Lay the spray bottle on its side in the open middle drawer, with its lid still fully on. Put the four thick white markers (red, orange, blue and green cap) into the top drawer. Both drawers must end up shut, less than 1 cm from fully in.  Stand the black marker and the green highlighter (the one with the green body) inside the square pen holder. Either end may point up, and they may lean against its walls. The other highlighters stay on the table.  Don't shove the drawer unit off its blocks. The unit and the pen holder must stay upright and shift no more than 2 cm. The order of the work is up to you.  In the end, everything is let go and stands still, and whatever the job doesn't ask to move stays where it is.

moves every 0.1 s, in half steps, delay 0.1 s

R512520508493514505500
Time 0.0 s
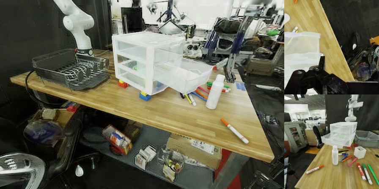C531 R549485346484599504427491432083e647422260

R524538518486528511500
R534554526479540516500
R541562533477548519500
R543564532478550521500
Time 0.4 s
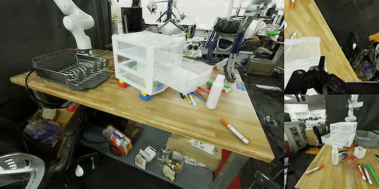C531 R553491349480598498419482444083e648422260

R540562529478552521500
R540560525478552521500
R539558523478552521500
R539556523478552521500
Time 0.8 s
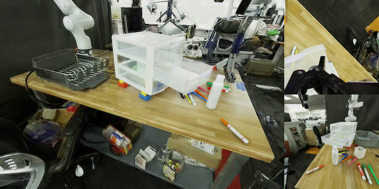C531 R558500353471595493411470465083e648422261

R539556523478552521500
R539554523476552521500
R537554523476552521500
R537554523476552521500
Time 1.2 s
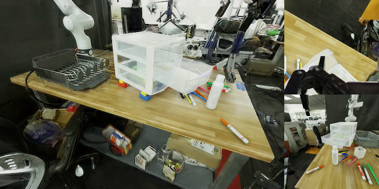C531 R565510357458590489410457495083e649422261

R536556526478552521500
R536556526475552519500
R534556526475552519500
R534556526475552519500
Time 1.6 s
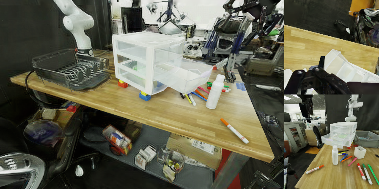C531 R570518361447584490417449522083e650422262

R534554526475552519500
R534552526473552518500
R534550526473552518500
R532548526473552518500
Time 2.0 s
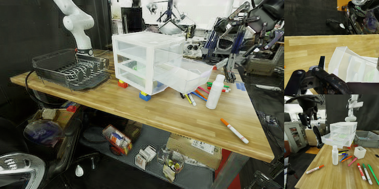C531 R575525363438578494428446544083e650422265

R532546526473552518500
R532546526473552518500
R534546526473552518500
R534544526473552518500
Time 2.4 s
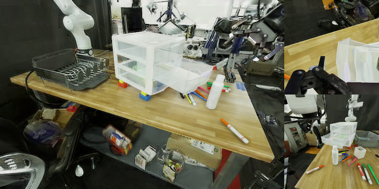C531 R579533367429570502450448569083e649421268

R533544524473552518500
R533544524473552518500
R536544526473550518500
R538544525471550518500
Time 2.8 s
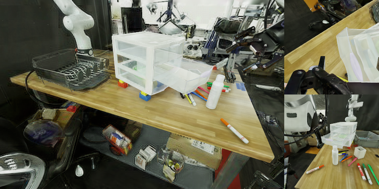C531 R584539370424564511473454585083e648421272

R538546527471550518500
R538548529471552518500
R539552531471552518500
R543556532471550516500
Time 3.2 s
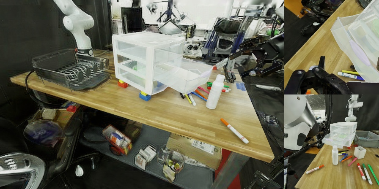C531 R588544372422559520496463593083e647421277

R545560534471550516500
R549564539471550518500
R549568541471550520500
R548572548473546520500
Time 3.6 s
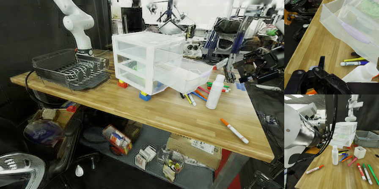C531 R595554377424556534525477594083e643422285

R547570552475542519500
R541566553479536516500
R529546545486524511500
R522540540488520511500
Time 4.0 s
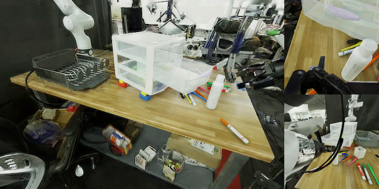C531 R601562380427554541541488590083e639424294

R520530539490518510500
R520526537490518510500
R519524533492516510500
R518522529491514508500
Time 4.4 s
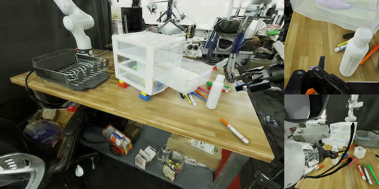C531 R603567384428554544548493587083e637427301

R516520527493514507500
R514516528493512507500
R513516526493512507500
R513514526493512507500
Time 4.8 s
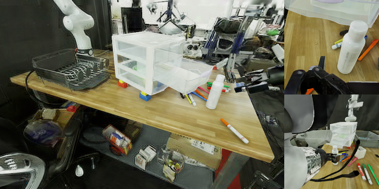C531 R605570385430554546552497585083e635428305

R513510524495510507500
R508506521497508507500
R505502517497508507500
R505500515497506507500
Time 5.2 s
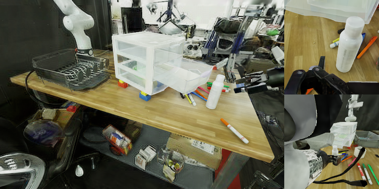C531 R606571386430554546554498584083e635429307

R505498515499506504500
R505498515499504504500
R505500513
R504500509
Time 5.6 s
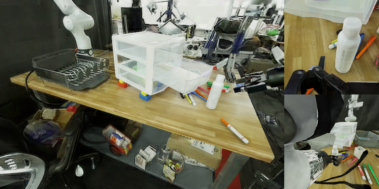C531 R606571388430553547556499583083e635430307

R501502504
hold
hold
hold
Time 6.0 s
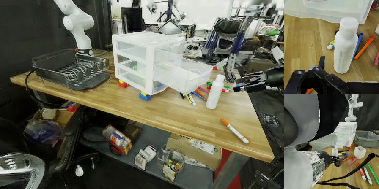C531 R607571389430553548556500583083e634430308

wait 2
R476512515
R455526529
R445532533
R436546535
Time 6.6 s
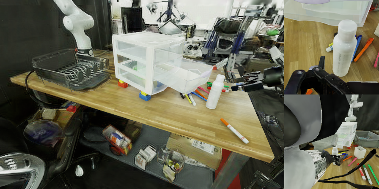C531 R604572391430552549557500582083e633431310

R436556535
R445552531
R454546527
R471534520
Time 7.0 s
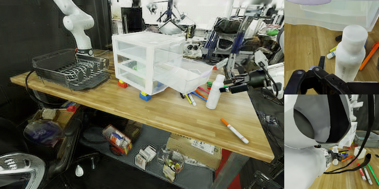C531 R596577396430552548557501582083e628435315

R482524514
R489514508
R491508504
R492504502502500498460
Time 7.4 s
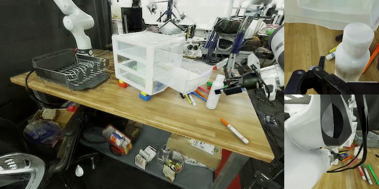C531 R593581398430553548557501582083e625438319

R492502500502498498460
R493504497502498498460
R493504497502498498460
R493504497502498498460
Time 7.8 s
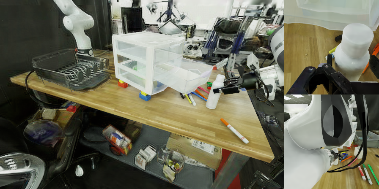C531 R593581398430553548557501582056e625438319

R496504499502498498460
R498504498502498498460
R500504498502500498460
R502504500502500498460
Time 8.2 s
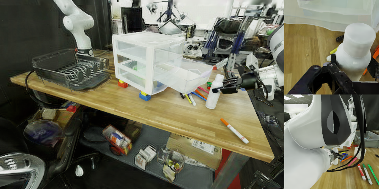C531 R592581398429552548556501583049e624438319

R502504498
R504504497
R504504497
R504504497
R504502497
R504500497
R504478497
R504454497
R504432497
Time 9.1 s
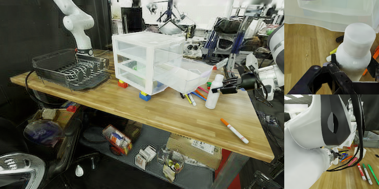C531 R592581398430553548556500583049e625438318

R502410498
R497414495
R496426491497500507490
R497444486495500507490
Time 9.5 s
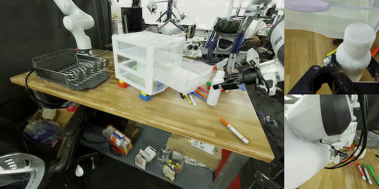C531 R593575400431554549556497583049e626435315

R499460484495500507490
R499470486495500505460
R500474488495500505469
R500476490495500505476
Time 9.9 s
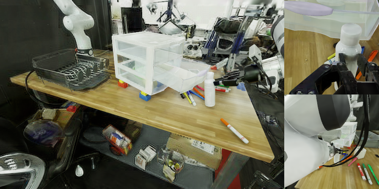C531 R592572399431553549556498583018e627433312

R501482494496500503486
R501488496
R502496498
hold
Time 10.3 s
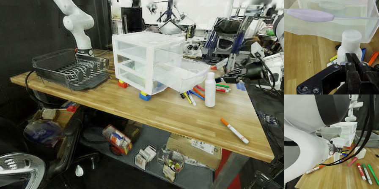C531 R592569398430553548556500583000e629432310

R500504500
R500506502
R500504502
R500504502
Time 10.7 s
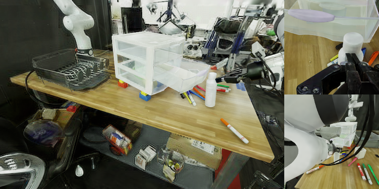C531 R592569398430553548557500583000e629431309

R500504502
R498504502
R498504502
R500504502
R501504504
R501504504
R506504499
R513506495
R518506490
R522506487
R523504483
R523502481
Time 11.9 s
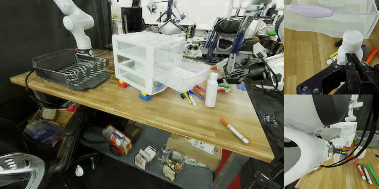C531 R595570397431554547557500582000e629431309

R523498481503500504540
R523496481503498504540
R523492483505498505540
R524490485505498505540
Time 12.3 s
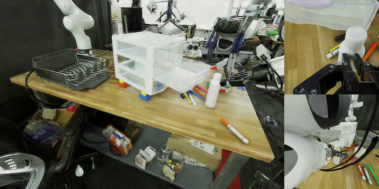C531 R598572395432556547557501582020e630431310

R522490487507498507540
R520492488507498507540
R516492491507498507540
R515494491507498507536
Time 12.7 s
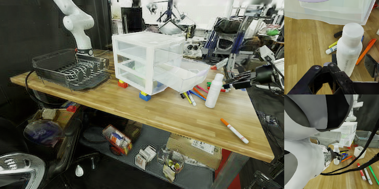C531 R602573393432556547557501582056e631431310

R515496493507498505527
R515496493507498505518
R511496494507498505509
R505494495507496505500
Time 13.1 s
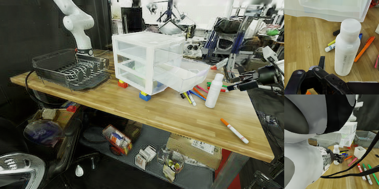C531 R604573393432556547558501582083e631431310

R503494495507496505500
R501494496507496505500
R502494498507498507500
R504496497505498505500
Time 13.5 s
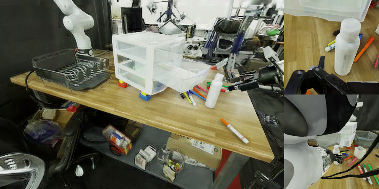C531 R604573393431555547557501582083e632431310

hold
hold
R494500499
R492500500
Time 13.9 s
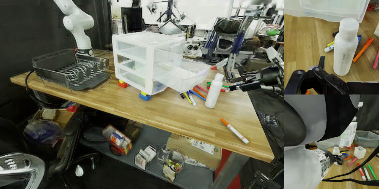C531 R605572392430553548557500582083e633432311

R494500499
hold
hold
hold
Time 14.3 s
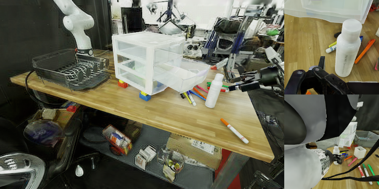C531 R603572392429553547556500583083e632432311

hold
R483514516
R467524527
R460530534
R457536539
R463538538
R466536535
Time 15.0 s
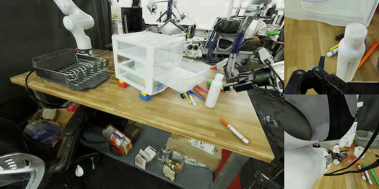C531 R598575395429552547555501583083e630434314

R472530532
R475526527
R478522525
R480520524
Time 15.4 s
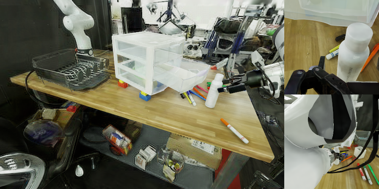C531 R595578397429553546555502583083e628437317

R480518522
R482516520
R484514520
R487512517
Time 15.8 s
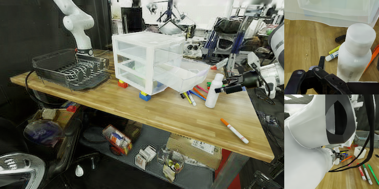C531 R593580399429553546555502583083e626438319

R489512514
R493510514
R492508512
R492506512
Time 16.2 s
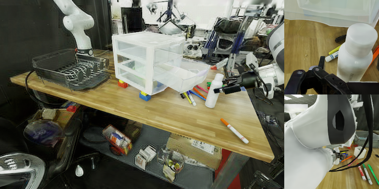C531 R593580399429553546555502583083e626439320

R492506512
R494506509
R497506507
R503506504
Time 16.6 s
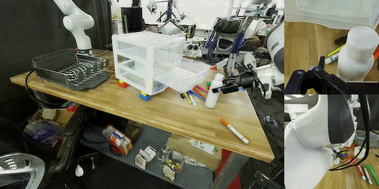C531 R591581401429552547556501583083e625439320

R507504503
R508500500
R506498501
hold
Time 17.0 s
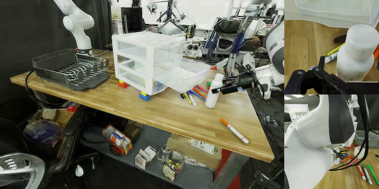C531 R592581401430553547556500583083e624440320

hold
R498498498
R498498498
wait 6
R500498498500500500460
R500498498500500500460
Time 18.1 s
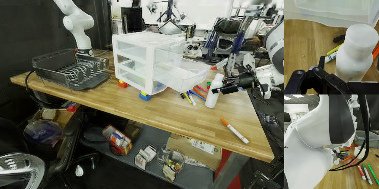C531 R592581401430553547556500583081e624440320

R500498498500500500460
R500498498500500500460
R500498498500500500460
R500496498500500500460
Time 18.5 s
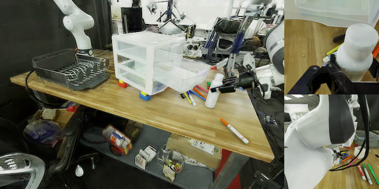C531 R592581401430553547556500583050e624440320

R500498498500500500460
R500498498500500500460
R500498498500500500460
hold
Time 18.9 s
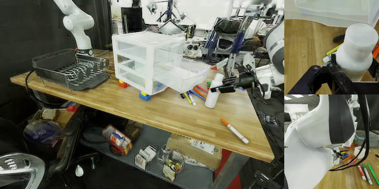C531 R592581401430554547556500583049e624439320

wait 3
R500496498
R500494498
R500470498
R498448498
R498428498
R497414496
